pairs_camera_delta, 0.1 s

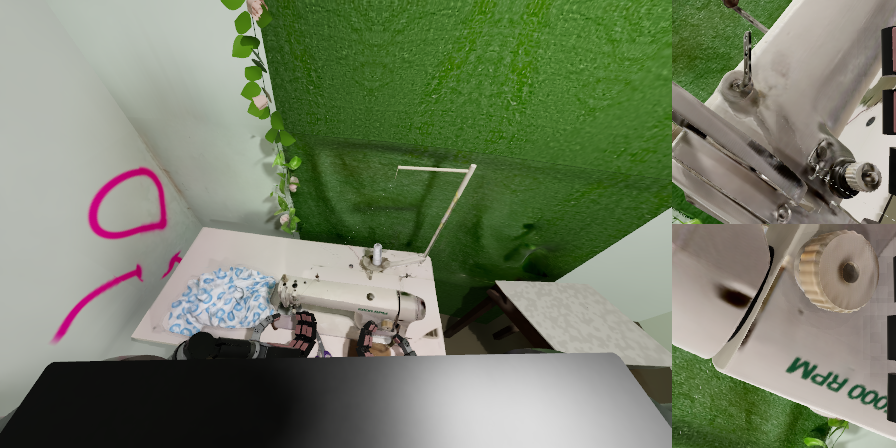R 181 381 800, -11 7 99, -82 -58 -4, 61, tips -27 91 162, -19 155 181, -25 178 157, -26 194 127. L -175 332 827, -19 2 98, -98 9 -19, 58, tips -24 -97 159, -20 -160 172, -27 -181 147, -30 -196 117. Base. Camera 972, 0 -65 -76

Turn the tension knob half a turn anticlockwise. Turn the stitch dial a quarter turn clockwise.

R: position x=+3 y=+5 z=+5 rotation rx=+0.0 ry=+0.0 rz=-0.1 grip=-1 thumb thumb_x=+0 thumb_y=+0 thumb_z=+0 index index_x=+1 index_y=+0 index_z=+0 middle middle_x=+0 middle_y=+0 middle_z=+0 ring ring_x=+0 ring_y=+0 ring_z=+0 | L: position x=-7 y=+3 z=+4 rotation rx=+0.0 ry=+0.0 rz=+0.1 grip=-1 thumb thumb_x=-1 thumb_y=+0 thumb_z=+0 index index_x=+1 index_y=+0 index_z=+0 ring ring_x=+0 ring_y=+1 ring_z=+0 | base forward=+0 left=+0 turn_left=+0.0
